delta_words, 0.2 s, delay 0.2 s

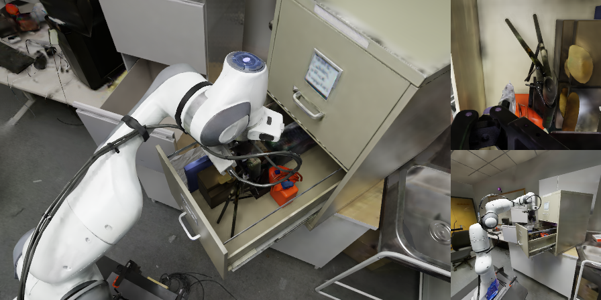R 40 677 403, 1 100 -1, -53 2 85, 87. Camera 1104, 1 83 56, 100 -1 0

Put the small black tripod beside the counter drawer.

R right 11 down 10 away 11 tipaway 1 cw 2 open 1
